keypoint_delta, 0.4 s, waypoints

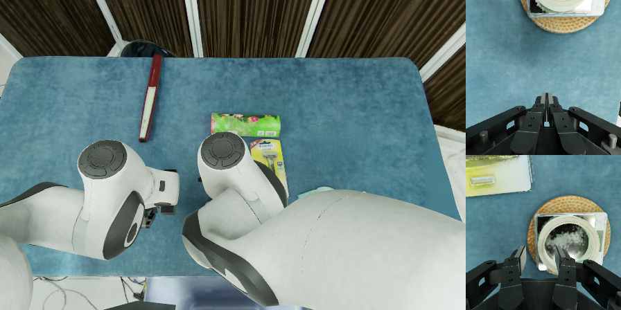R -10 741 182, 0 100 1, -1 1 -100, 38. L -189 731 158, -1 100 -1, 1 -1 -100, 1. Camera 829, 1 92 38, 100 -1 0

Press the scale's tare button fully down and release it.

R500501501497500501499498492 L500500500500500504500500495
